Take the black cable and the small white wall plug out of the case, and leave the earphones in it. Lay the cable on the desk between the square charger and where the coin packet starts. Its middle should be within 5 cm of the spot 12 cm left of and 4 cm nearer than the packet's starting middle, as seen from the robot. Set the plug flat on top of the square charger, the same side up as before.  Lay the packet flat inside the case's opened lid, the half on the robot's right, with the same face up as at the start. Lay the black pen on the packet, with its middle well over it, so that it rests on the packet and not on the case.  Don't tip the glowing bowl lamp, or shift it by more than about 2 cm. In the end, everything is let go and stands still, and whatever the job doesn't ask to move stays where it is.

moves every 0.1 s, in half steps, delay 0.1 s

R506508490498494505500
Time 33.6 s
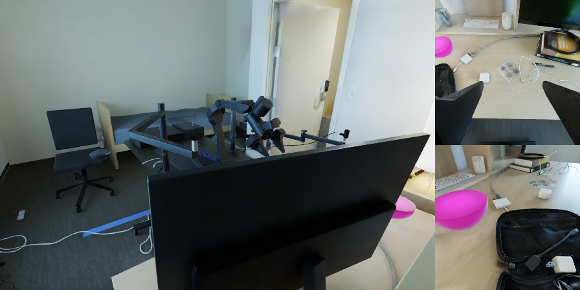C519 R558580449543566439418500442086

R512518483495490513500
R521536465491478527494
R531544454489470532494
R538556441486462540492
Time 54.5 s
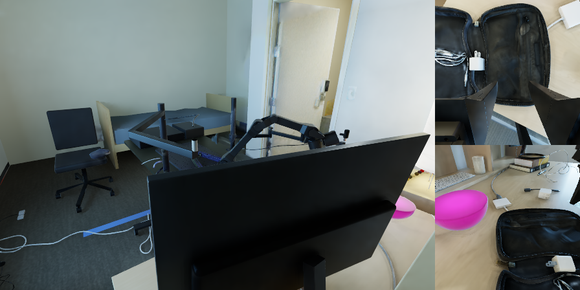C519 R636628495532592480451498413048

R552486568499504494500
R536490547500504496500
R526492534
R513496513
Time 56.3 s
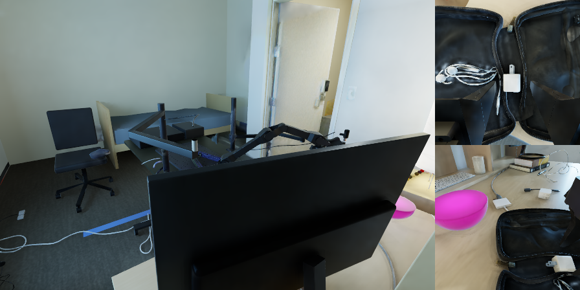C519 R650642503536591480451500413051

R507530496
R504516498
R500506500
R500500500500498500495
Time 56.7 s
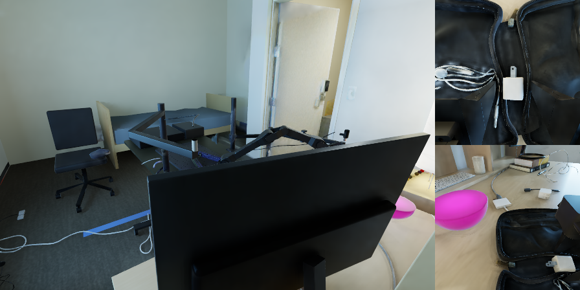C519 R651647502536591480451500413051

R500500500500498500495
R500500500500500500492
R500500500500500500492
R500500500500500500492
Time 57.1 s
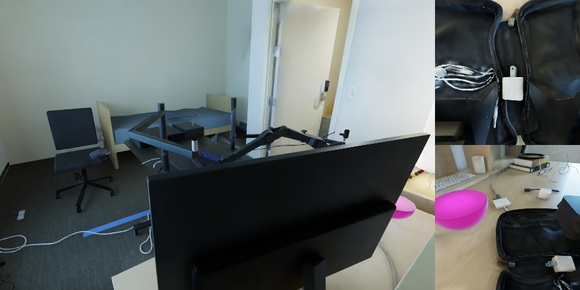C519 R651647502536591480452500413038

R500500500500500500492
R501500502500500500492
R500500500500500500492
R500500500500500500492
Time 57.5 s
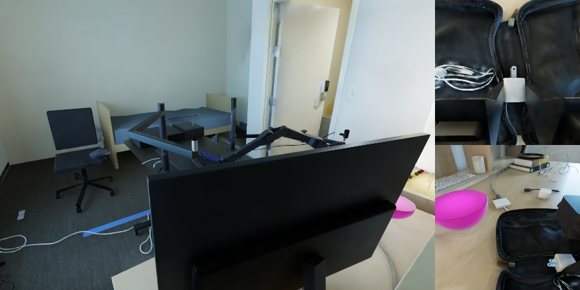C519 R651647502536591480452500413025

R499502498500500500495
R500500500500500500492
R500500500500500500495
R501500502500500500495
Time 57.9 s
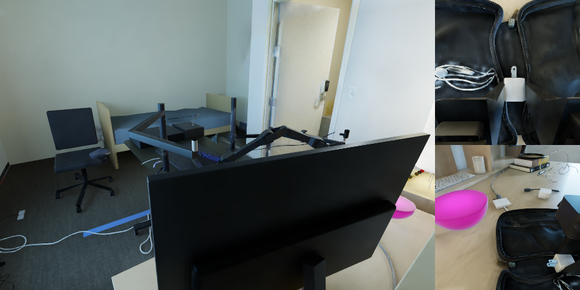C519 R651647502536591480452500413023

R500502500500500500506
hold
hold
hold
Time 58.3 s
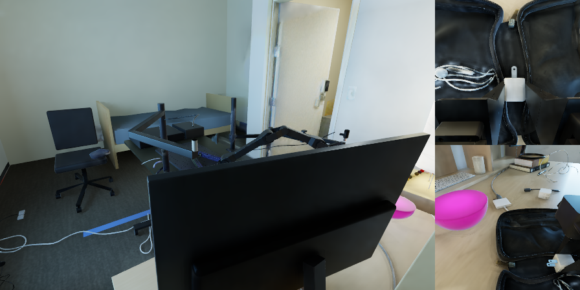C519 R651647502536591480452500413023

R496482502
R496462500
R487442500
R478434495
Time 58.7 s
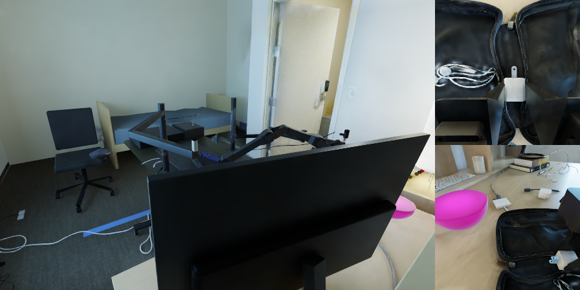C519 R650641502536591480451500413023

R454448469496506502500
R435462441493510504500
R420478410491516504500
R415486397491518504500
